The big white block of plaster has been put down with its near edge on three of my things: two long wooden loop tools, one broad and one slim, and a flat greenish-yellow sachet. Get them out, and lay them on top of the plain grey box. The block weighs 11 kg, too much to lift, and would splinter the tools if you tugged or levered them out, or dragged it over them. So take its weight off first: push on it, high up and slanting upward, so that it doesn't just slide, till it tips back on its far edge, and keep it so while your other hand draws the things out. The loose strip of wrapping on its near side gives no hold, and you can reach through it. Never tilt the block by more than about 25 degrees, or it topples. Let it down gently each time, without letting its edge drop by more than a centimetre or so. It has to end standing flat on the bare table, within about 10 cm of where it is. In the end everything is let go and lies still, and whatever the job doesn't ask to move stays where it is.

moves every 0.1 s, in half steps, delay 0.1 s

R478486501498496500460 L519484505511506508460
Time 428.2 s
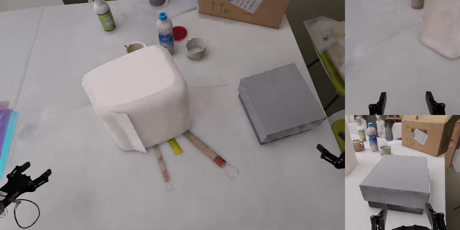C563 R598676314456526586589499545070e584660188 L382680301527557577595500468070e411664184

R455472503498492498460 L539470508520514515460
R437474505499488496460 L547476507520514515460e509488465
R428484506498488498461 L546486507518512513460e504484460
R429486504496488497473 L546496503514514514472
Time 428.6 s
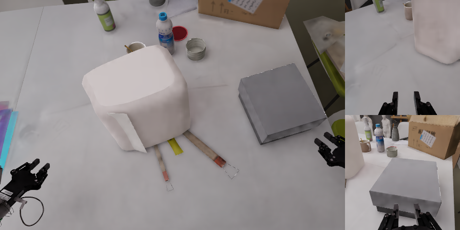C563 R591672315453528584587499549028e585660187 L388674303528550582592511462028e414663181

R427488503496488497490 L546494503516514513489
R426490505498488498500 L548492505516512513500
R424492505498488498500 L548494505516512513500
R424490507498490498500 L550492505516512513500e513494480
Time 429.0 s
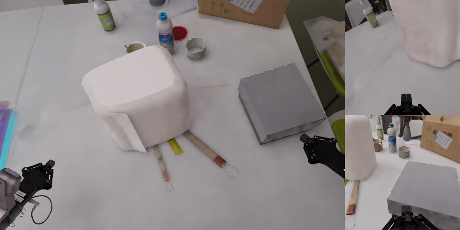C563 R575670316446531578582499557000e584660188 L398672304531542585585528455000e417662176

R424490507498488498500 L548494503516512513500e513492480
R424490507498488498500 L548496501516514513500
R426490507498488498500 L548496503517512511500
R424490507498488498500 L548494503516512513500
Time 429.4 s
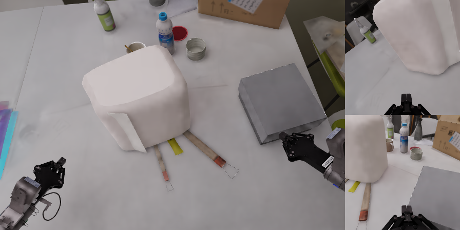C563 R560669317441533574578499563000e584661190 L407670305535534587577542452000e421662173

R424490507498488498500 L548494503516512513500
R424490507498488498500 L548494505517512511500
R424490507498488498500 L548494505519514511500
R424490507498488498500 L548494503518512513500
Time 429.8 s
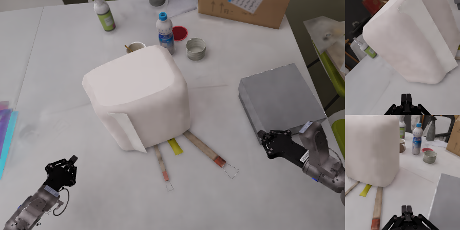C563 R545668318436536568573499569000e585662194 L417669306540526588568555452000e424662172

R426488507499488496500 L546496503516512513500
R426488507499488496500 L550494505517512511500
R424488509498488498500 L546494507517512511500
R424490509498488498500 L547492507517512511500
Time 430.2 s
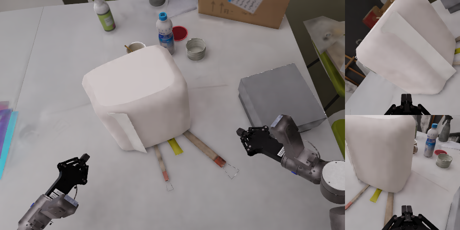C563 R530666320432539562567499574000e586664202 L426667306545520587558568454000e426662172

R424490509500488498500 L547492507518512513500
R426490507500488498500 L547492507518514513500
R426492507498488498500 L545492509517512511500
R426492509498488498500 L547492511519512511500
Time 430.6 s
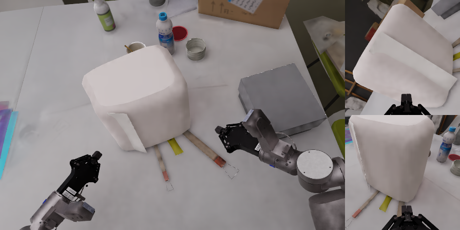C563 R515665321428541556561499579000e584666211 L435666308552514585546578459000e427664174

R426490511498488500500 L547492509519512511500e494506513
R426492511498488500500 L545492511516512513500e489506517
R425492513498490498500 L547492511516514513500
R427492514498490498500 L547490513519514511500
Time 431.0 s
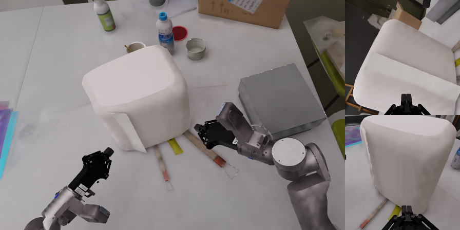C563 R502664322424542550555500584000e581668221 L443665309557509582537586465000e427665176

R428492520500494500500 L547492513518514513500
R431494528 L548490515518512513500
R433496527 L544488517519512511500
R461496515 L552488520520514513500e487512536
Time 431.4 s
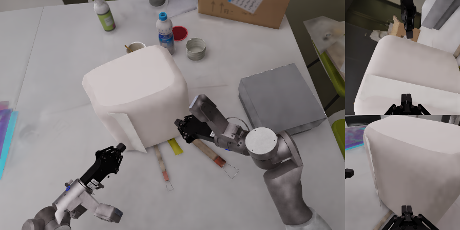C563 R487663327423544546552500586000e573669232 L454663312565505576523594475000e427668183

R487498504 L553490524522514515500e478510539
L542492516515512510500
L530494519508508503500
L525496522
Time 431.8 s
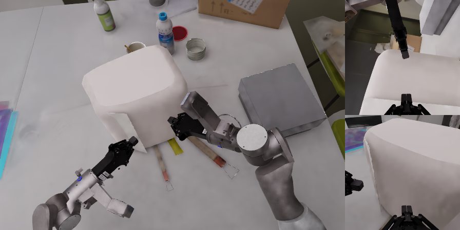C563 R483663328423543546551500586000e570669234 L462662315570502572513598485000e426670189

L523496524e489504523
L519496519e486500516
L516498513
L513498510502502502500
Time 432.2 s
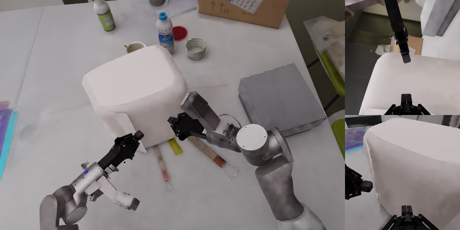C563 R483663328423543546551500586000e570669234 L466662319571501571513598486000e424671193

L509498509
L509496509
L509498509
L509500507
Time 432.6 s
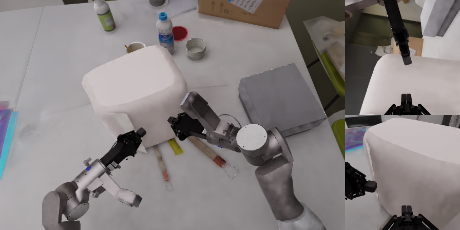C563 R483663328423543546551500586000e570669234 L468661321571501570512598487000e424671195

L509500507
L507498505
L504498503
hold
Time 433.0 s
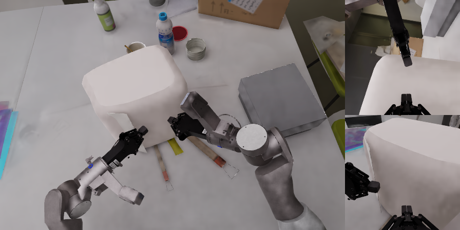C563 R483663328423543546551500586000e570669234 L469661323571501570512598486000e425671196

hold
R500496502 L501500504
R497494506 L501500506
R497494504 L499500504
R497496504 L499500504
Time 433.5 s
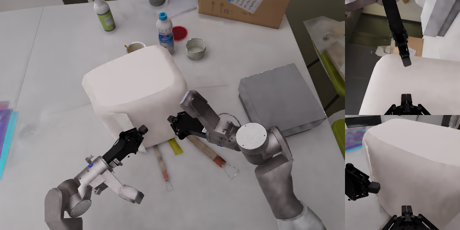C563 R483662329423543546552500586000e570669235 L469661323571501570512598487000e425671197

R497494506 L499500506
R497496504 L499500506
R497494504 L499500506
R497494506 L499502506
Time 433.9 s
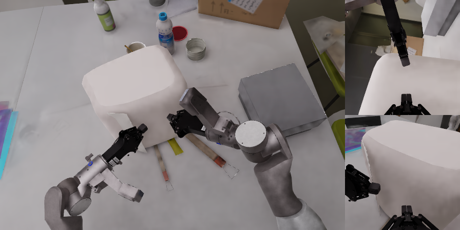C563 R483661330423543547552500586000e570669236 L468661324571501570512598487000e425672198

R497496504
R497496504 L499500504e487498504
R497494504 L499500506e485498506
R497494504 L499500504
